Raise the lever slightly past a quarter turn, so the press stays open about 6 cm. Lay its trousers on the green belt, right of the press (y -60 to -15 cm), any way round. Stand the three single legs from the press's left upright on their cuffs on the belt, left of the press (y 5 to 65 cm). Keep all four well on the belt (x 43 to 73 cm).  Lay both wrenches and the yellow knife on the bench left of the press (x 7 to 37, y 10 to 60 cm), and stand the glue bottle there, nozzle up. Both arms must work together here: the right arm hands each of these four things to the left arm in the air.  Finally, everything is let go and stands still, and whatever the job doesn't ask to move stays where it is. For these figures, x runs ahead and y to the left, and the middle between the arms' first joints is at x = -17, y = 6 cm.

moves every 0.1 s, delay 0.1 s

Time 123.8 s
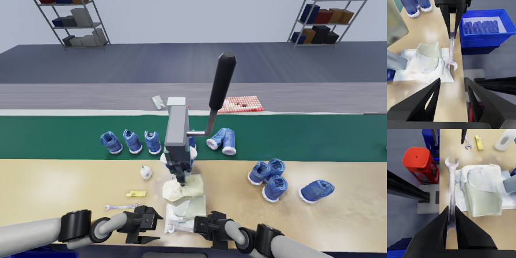C549 R502665268433574505507500600013e558554227 L471659267570571495494499400054e366580241

R483500501 L511508504
R482499500500499501490 L511509502
R484499500 L510507500
R488500501 L507507501
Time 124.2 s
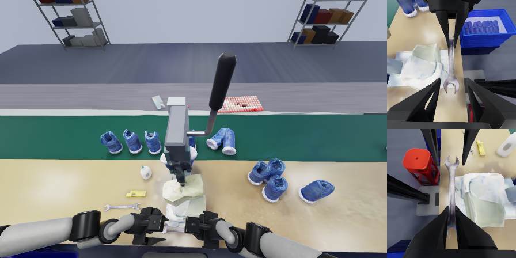C549 R496665268433574504506499600014e557555229 L475661268570571495494500400054e369584244

R490499501 L506506502
R491499501 L504505502
R493499502 L504504502
R493499501 L503505502
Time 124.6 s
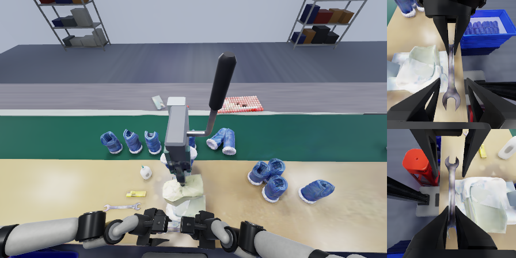C549 R493665269433574504506499600014e556555230 L477662268570571495494499400054e371586245

R493499501 L503505502
R493499501 L503504502
R494499501 L501504502
R496499501 L500502503
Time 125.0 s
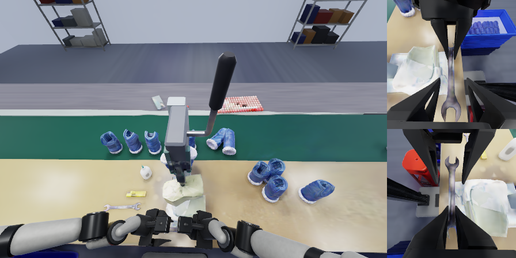C549 R491665269433574504505499600014e556556231 L479663268570571495494499400054e371587246

R499499501 L499502503
R499499502 L499501503
R499499502 L499502503
L499502502
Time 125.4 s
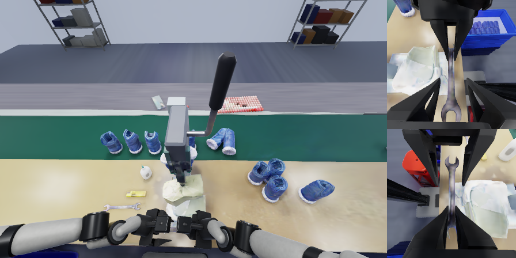C549 R491665269433574504506499600014e556556231 L479664268570571495494499400054e372588246

L499501502
hold
hold
L500500500500501500460
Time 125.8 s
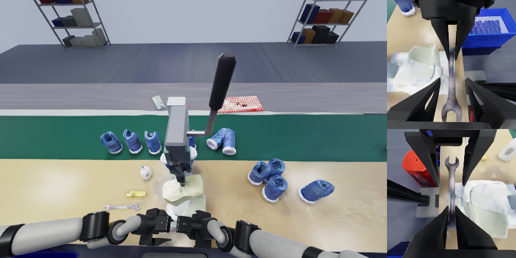C549 R491665269433574504506500600014e556556231 L478664268570572496495500400054e372588246

L500500500500501500460
L500500500500501500460
L501500499500500500479
L500500499499500500487
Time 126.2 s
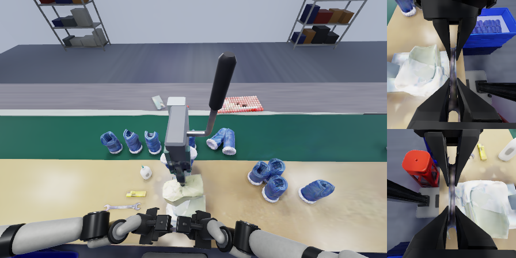C549 R491665269433574505506500600014e556556231 L478664269570572496494500400014e372588246

L500500499499500500487
L500500499500500500487
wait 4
R500500500500499500522
R500500500500499500522
R500500500500500500519
hold
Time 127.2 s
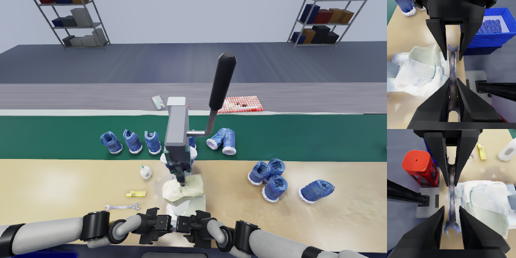C549 R491665269433574505506500600033e556556231 L478664269570572496494500400014e372588246

hold
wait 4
R502499500 L493500500
R504499499 L485500500
R506498499 L472501501500499499490
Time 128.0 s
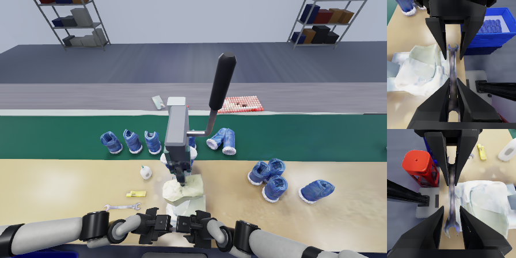C549 R491665269433574505506500600033e556556231 L476664269570572497495500400014e370586244

R508497499 L465499500500499498490
R506498499 L472499501
R507498499 L472500500500499499490
R508498499 L470498500
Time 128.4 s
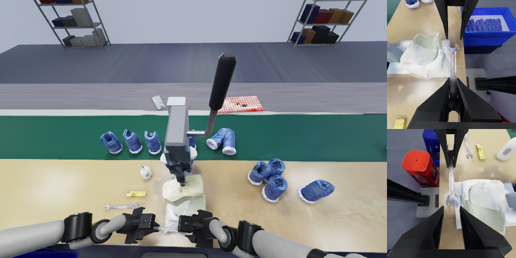C549 R493664269433574505507500600033e557555230 L465664270572570498497500400014e364580238

R510498500 L460500500500499499490
R507499499 L474500501
R508498499 L474501502501499500490
R510497498 L470499501501500498490
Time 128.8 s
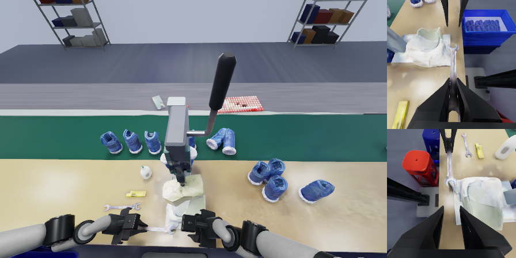C549 R495663269433574505507500600033e557554229 L454664270573568498498500400014e361574233

R513497498 L460500500500499499490
R509499498 L470503502
R509499497 L474501501500499500490
R512498497 L471498501500499498490
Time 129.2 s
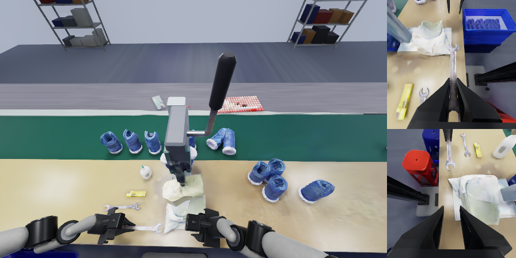C549 R498662269433574505507499600033e557553227 L443664270574567499499500400014e358569228

R516497497 L461500501500498498490
R511499497 L472503500
R510499497 L476502500
R513498496 L473500502500499497490
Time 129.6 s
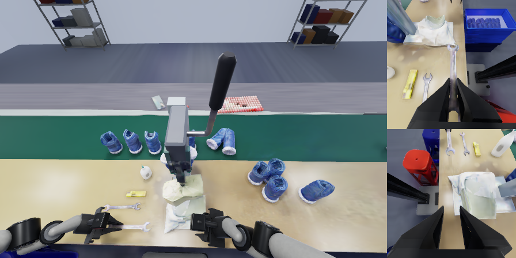C549 R502661269433574505507499600033e558551225 L432664270575566500500500400014e357566225

R517497497 L461502504500498498490
R518496497 L462513507499497499490
R516496497 L473519512499498498490
R516497497 L480521514499498497490
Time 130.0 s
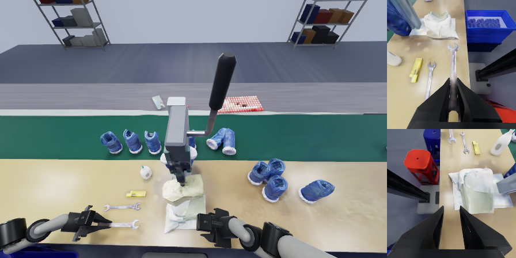C549 R507659269433574505507499600033e558550223 L416669275576565503504501400014e357567225

R511498498 L492513508499500497490
R509498498 L498514503
R508498498 L501515502
R509498498 L501516501
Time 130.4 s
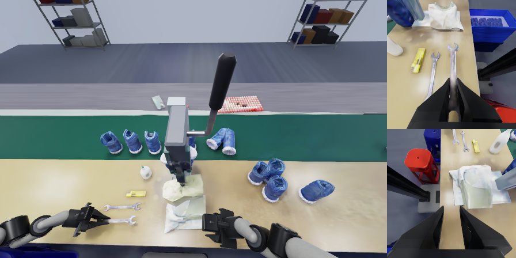C549 R511659269433574505507500600033e558549221 L414675278577564504505500400014e357573227

R508498499 L500514499
R506498499 L501511500
R505499498 L501509501
R504499498 L501507501
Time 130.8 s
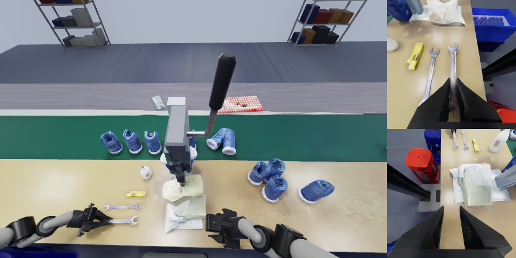C549 R513658268433574505507500600033e559549220 L413679278577564504505499400014e358577229

R504499499 L501506500
R504499499 L501505499
R504499499 L501505500
R504499499 L500505500
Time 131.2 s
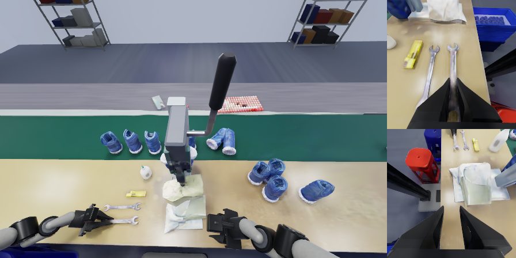C549 R514658268433574505507500600033e559549220 L413682278577564504505499400014e359580229

R503499499 L501504500
R503499499 L501502499
R502499499
hold
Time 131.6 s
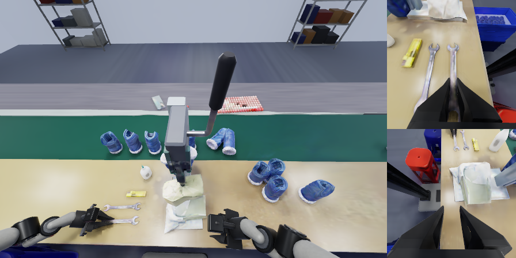C549 R514658268433574505507500600033e559549220 L413683278577563504505499400014e359581229

hold
hold
hold
hold
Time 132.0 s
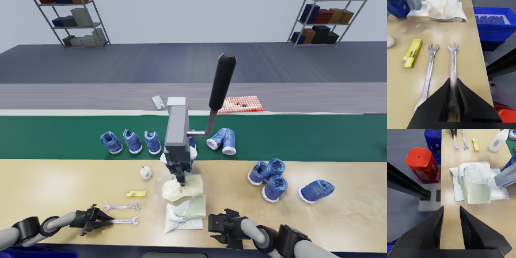C549 R514658268433574505507500600033e559549220 L413683278577563503504499400014e359581229

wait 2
L501500500500499499535
L500500500500499499535
L500500500500499500530
L499500500500499500510
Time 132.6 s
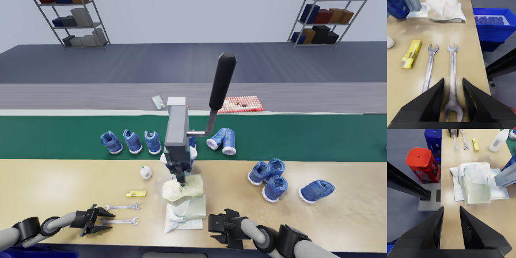C549 R514658268433574505507500600033e559549219 L413683278578563503504500400046e359581229

hold
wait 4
L499493501
L497485501
L495472500
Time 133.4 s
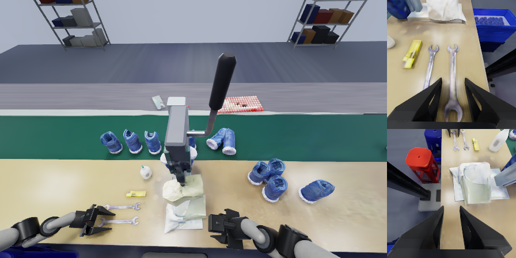C549 R514658268433574505507500600033e559549219 L413679278578562504505499400047e358577228

L492463501
L489452502
L487448501
L491466501
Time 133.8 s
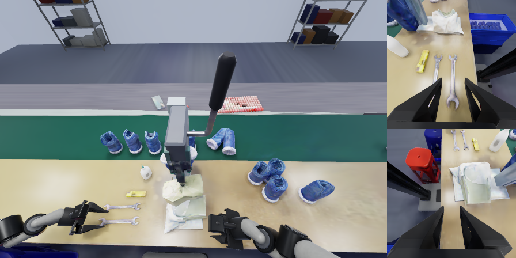C549 R514658268433574505507500600033e559549219 L411663278579562504505500400047e357568225

L495488500
L500501497
L500502496
L500501497
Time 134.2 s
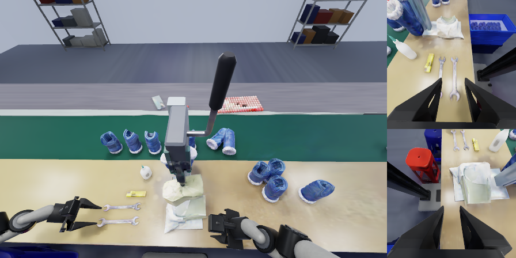C549 R514658268433574505507500600033e559549219 L409660279578563505506501400047e356562223

L501501497
L501501498
hold
hold
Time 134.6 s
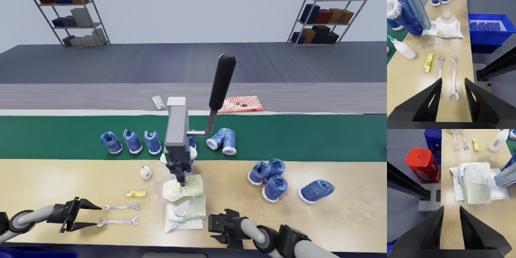C549 R514658268433574505507500600033e559549219 L409660279578563504505500400047e356562223

hold
hold
hold
hold
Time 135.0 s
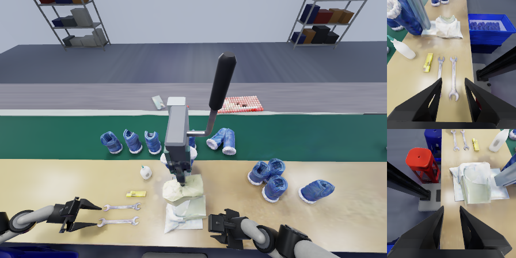C549 R514658268433574505507500600033e559549219 L409660279578563504505500400047e356562223

hold
hold
hold
hold
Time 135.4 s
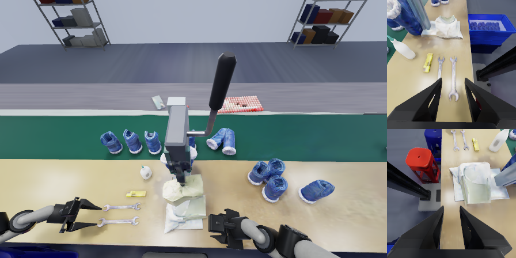C549 R514658268433574505507500600033e559549219 L409660279578563504505500400047e356562223

hold
hold
hold
hold
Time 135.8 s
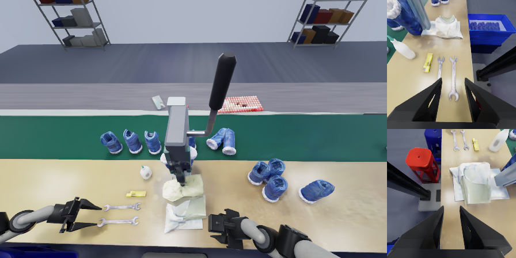C549 R514658268433574505507500600033e559549219 L409660279578563504505500400047e356562223

done
